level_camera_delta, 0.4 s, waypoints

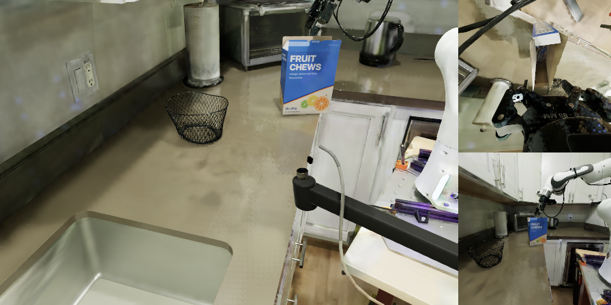R 258 265 1194, -42 91 -2, 2 -1 -100, 88. Camera 540, 0 52 86, 100 0 0

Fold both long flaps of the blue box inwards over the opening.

R501502500500500499501
